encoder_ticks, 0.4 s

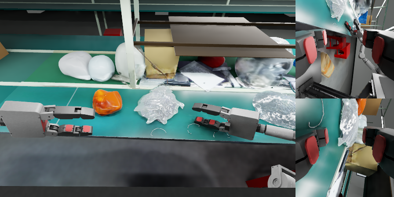R joints 128 -79 117 54 63 -87 -1, 652 -288 72, 51 81 -30, 9 29 95, 106. L joints -94 -48 82 -96 -111 86 -16, 494 261 208, 19 -93 -33, 1 -33 94, 106. Torso joints 540. Base. Head 0 46. Camera 137 1 741, 69 0 -72, 1 -100 0
3505,1144,3382,2666,2768,1058,2034,106,975,1500,2980,959,787,3026,1868,106,540,0,0,2048,2048,2569

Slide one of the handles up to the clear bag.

3480,1133,3384,2708,2770,1059,2045,106,975,1500,2980,959,787,3026,1868,106,540,0,0,2048,2048,2569
